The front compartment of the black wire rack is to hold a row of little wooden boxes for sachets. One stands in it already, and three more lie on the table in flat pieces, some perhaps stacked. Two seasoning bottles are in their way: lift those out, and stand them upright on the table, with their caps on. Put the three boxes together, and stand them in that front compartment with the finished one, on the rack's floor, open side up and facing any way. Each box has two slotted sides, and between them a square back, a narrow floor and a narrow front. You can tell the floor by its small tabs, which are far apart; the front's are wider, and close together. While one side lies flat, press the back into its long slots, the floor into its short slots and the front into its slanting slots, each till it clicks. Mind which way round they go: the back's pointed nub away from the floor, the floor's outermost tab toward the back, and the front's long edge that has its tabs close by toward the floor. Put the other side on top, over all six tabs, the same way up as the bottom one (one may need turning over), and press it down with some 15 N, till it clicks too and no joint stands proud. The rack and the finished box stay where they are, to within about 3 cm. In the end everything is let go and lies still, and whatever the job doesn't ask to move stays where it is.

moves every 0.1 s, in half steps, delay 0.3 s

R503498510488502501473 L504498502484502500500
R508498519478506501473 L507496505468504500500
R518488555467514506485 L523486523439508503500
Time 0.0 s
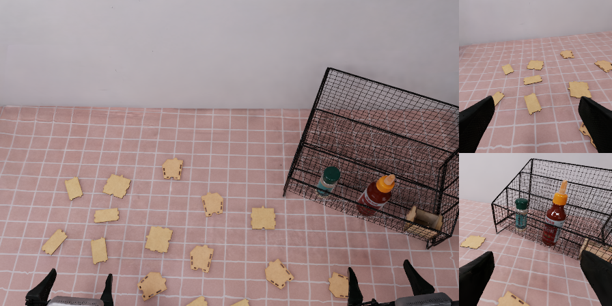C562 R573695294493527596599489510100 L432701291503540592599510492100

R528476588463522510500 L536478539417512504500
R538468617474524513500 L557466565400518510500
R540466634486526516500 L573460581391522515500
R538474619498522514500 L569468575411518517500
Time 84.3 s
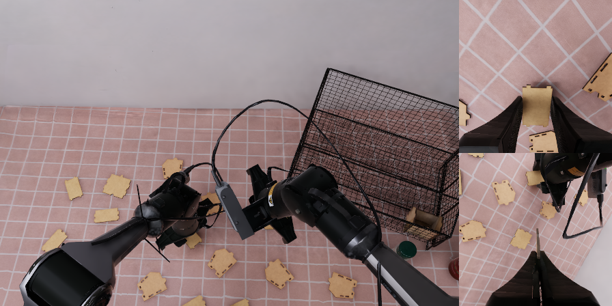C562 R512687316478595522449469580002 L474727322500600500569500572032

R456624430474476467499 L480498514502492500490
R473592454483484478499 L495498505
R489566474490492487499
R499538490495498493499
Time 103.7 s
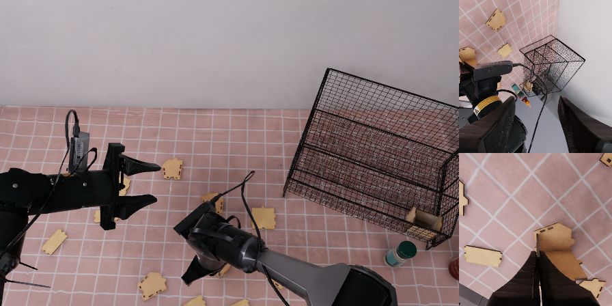C562 R494722300501600498572501569002 L470663323576556534517434573050

R583612466477494459499
R587616462477498459499
R592614459477498457499
R596616455475498457499
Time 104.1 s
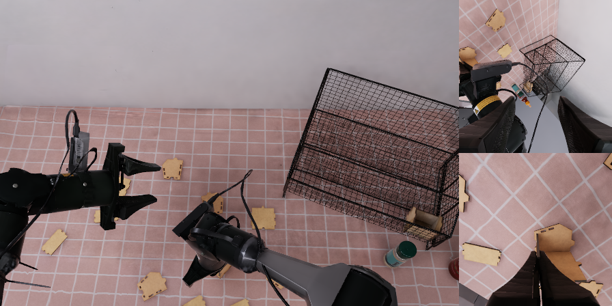C562 R494722300501600498569501572002 L470663323576556534517434573050

R601620452475498455499
R598622454473498454499
R598624454472500452499
R596626457472500452499
R594628459470500452499
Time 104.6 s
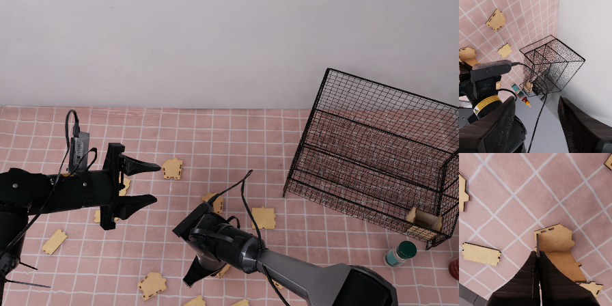C562 R494722300501600499569501573002 L470663323576556534517434573050

R577604467475500459499
R559582475480500469499
R532538486492500485499
R500500500500500500499
R500500500500500500499
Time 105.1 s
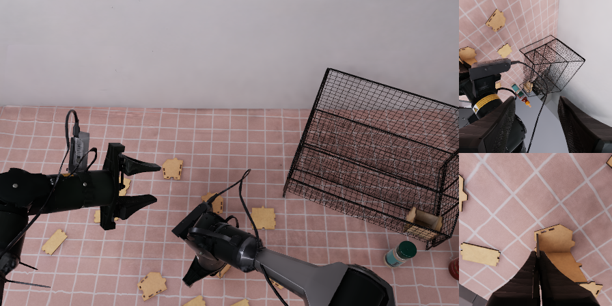C562 R494723300502600498569500573002 L470663323576556534517434573050

R504506498
R504506498
R500500498500504500499
R498492498500506502499
R496486498502508502499
R494480497502510504499
R495480495502508504499
R495482495
R499482492
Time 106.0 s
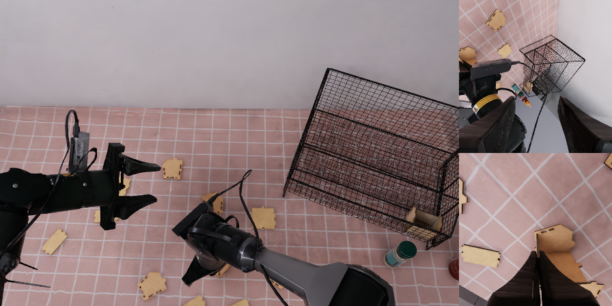C562 R494723300502600498570500571002 L470663323576556534517434573050

R501484490
R501484490
R501482490
R501484490
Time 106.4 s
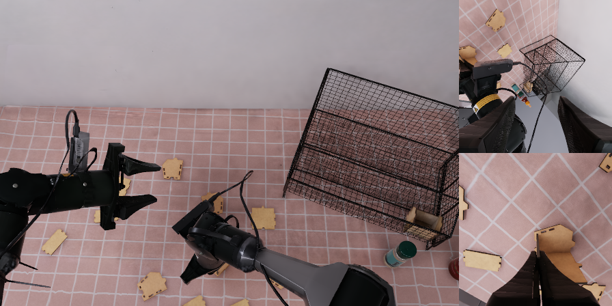C562 R493723301500600500572500569002 L470663323576556534517434573050

R501490490
R503494492
R503498494
R502498496
hold
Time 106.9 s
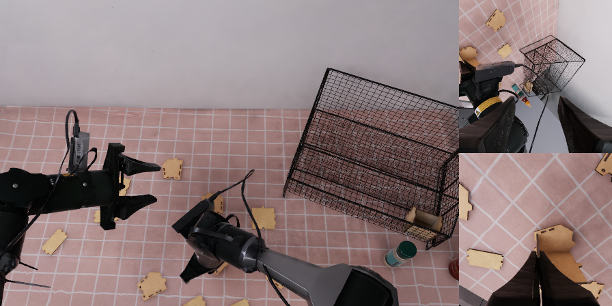C562 R493721301499600500573501569002 L470663323576556534517434573050

hold
hold
hold
R498504500
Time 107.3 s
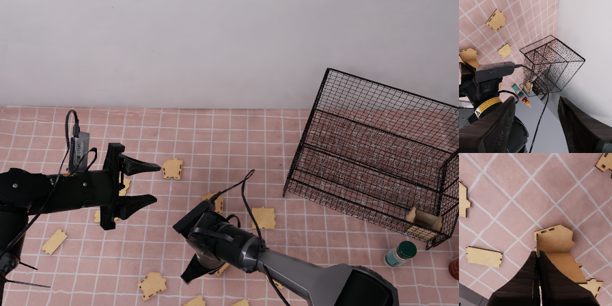C562 R493721301500600500573500569002 L470663323576556534517434573050

R496508502
R496514502
R496518502
R498518502
R498518502
R498516500500500500514
R500516500500500500510
R500518500500500500506
R500514500
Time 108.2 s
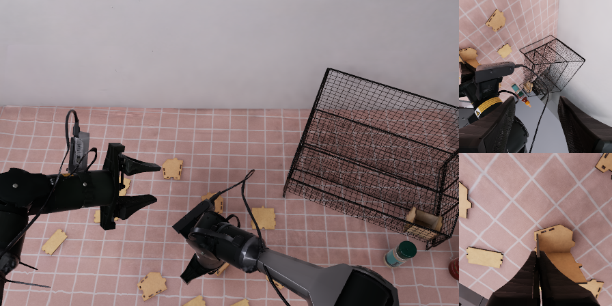C562 R493721301499600500573501569005 L470663323576556534517434573050

R500510500
R500504500
R500490500
R502476500
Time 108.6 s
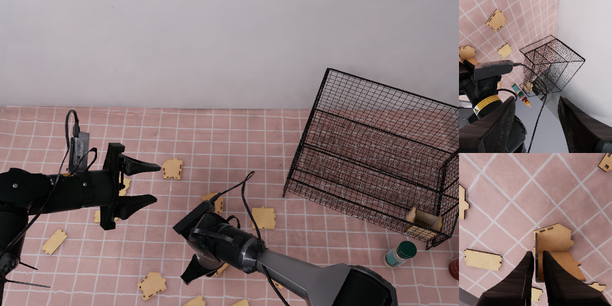C562 R493723301499600500573501569012 L470663323576556534517434573050

R504452500
R504428500
R527422527500510502500
R550428556500520502500
R578448590502532502500 L506522487505508513500
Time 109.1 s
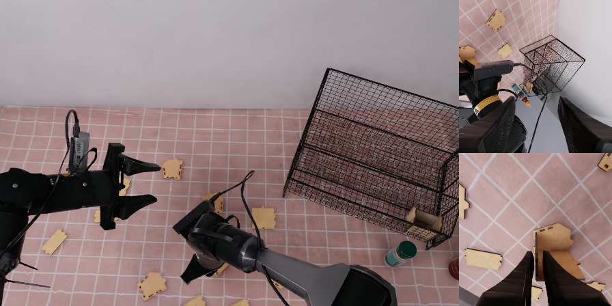C562 R493720301500600499573500569012 L470663323576556534517434573050

R595462610502540502500 L511544473509518525500
R587470599504536502500 L519584446517538546500
R571474579504528502500 L523612426525554561500
R541476545504516502500 L524626416530572568500
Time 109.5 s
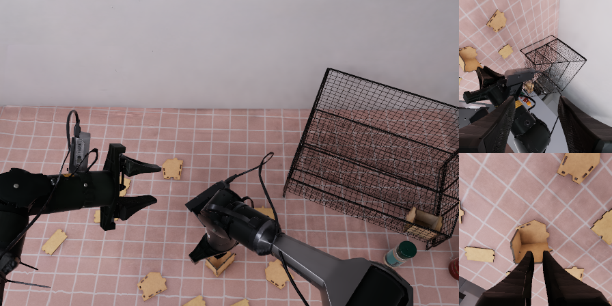C562 R502712312499600499582501557012 L471665321574559531523434571050

R520480521504506502500 L522628416532580568500
R507482507 L520622422532588564500
R503482504 L517618426531592560500
R504482502 L517616429529600558500
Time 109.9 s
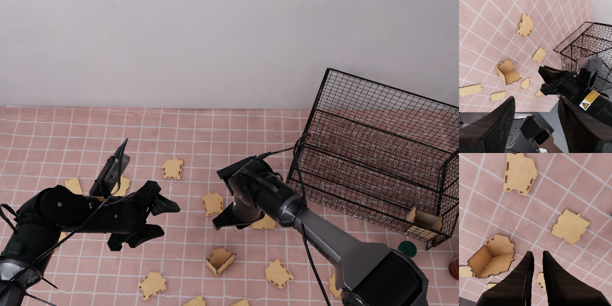C562 R511711321498600500589502546012 L476684308559579515567441545050

R506482503 L517618429527606558500
R504484502 L516614433526608552500
R504490502 L515608439524606547500
R502496502 L515602443521606543500
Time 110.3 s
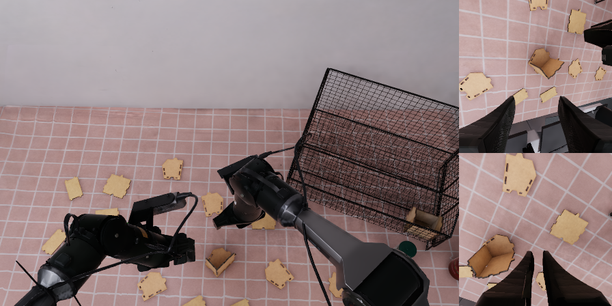C562 R511710322497600501589502546012 L480703294535594501593465490050

L515596445519606541500
L510580455516590532500
L506564465513574524500
L502538482508544513500
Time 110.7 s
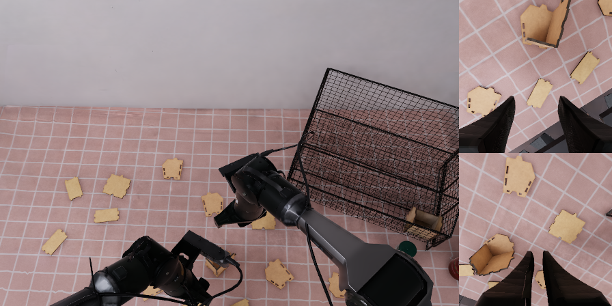C562 R511709322497600501589502546012 L483719284510599497575491434050

L499518494503522506500
L496508498502506502500
L496504500
L496504500
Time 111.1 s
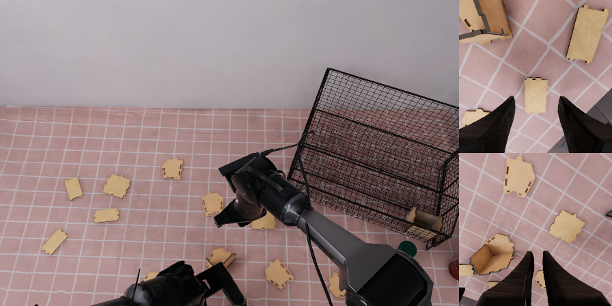C562 R511709322497600501589502546012 L484727280500600500551500414050

L494504499
L494504499
L496502500
hold
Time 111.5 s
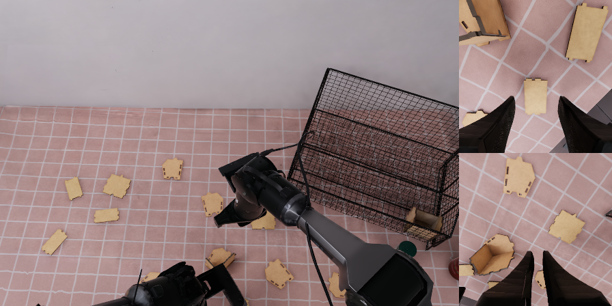C562 R511709322497600501589502546012 L484727280500600501550500413050

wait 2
L500508500
L500516500
L500526502498498500490
L500532502498496502490
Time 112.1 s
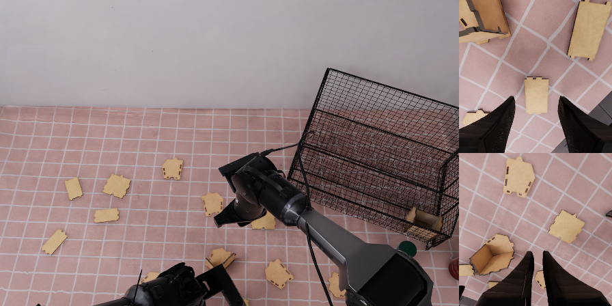C562 R511709322497600501589502546012 L483727280500600501550501413050

L500528500498498502495
L500520498
L500512498
L500506498
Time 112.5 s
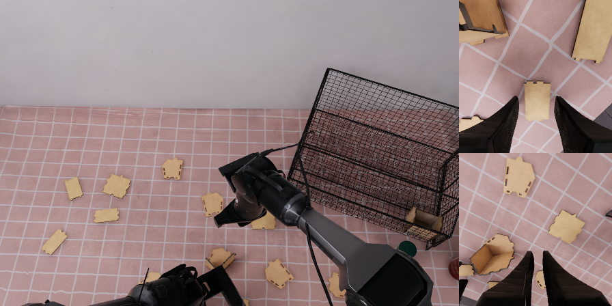C562 R511709322497600501589502546012 L483731280499600501550501413041

L500504498
L500504498
L500504498
L500504498
L500504498
L500504498
L500504498
L500504498
L500504498
L500504498
L500504498
L500504498500498500479
L500504498500498500479
L500504500500498500489
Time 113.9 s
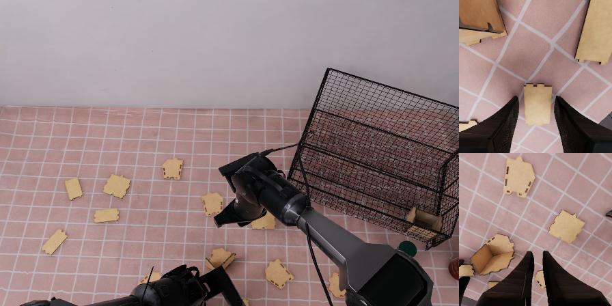C562 R511709322497600501589502546012 L483732280499600501550501413041

L498504500500498500491
L498504500500498500491
L498504500500498500491
hold
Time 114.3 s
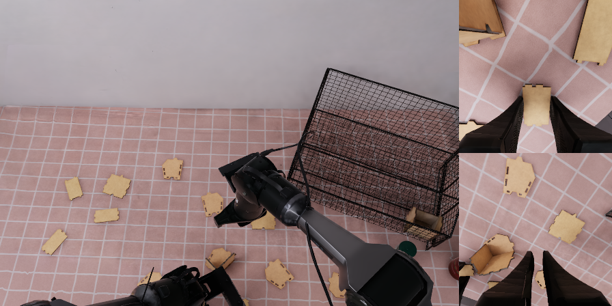C562 R511709322497600501589502546012 L483733280499600501550501413030

hold
L500502500
hold
L498490500
L498478500
L496470500
L496462500500500502490
L498466502
L502472504
L503478504
L503480504
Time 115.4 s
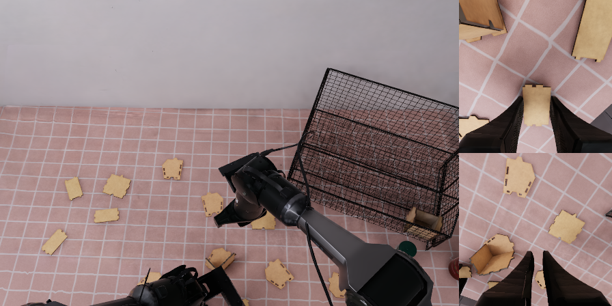C562 R511709322497600501589502546012 L483730279498600500551501414030

L503482504
L505482505
L503486504
L502490502
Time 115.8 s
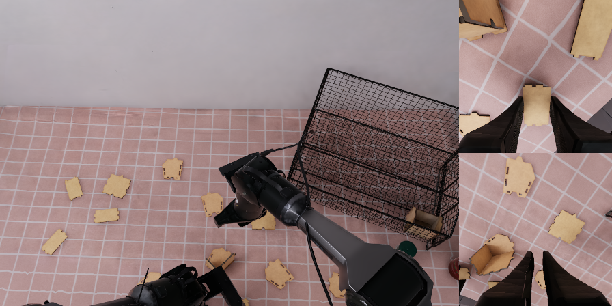C562 R511709322497600501589502546012 L483730279498600500551501414030

L500496502
hold
hold
hold
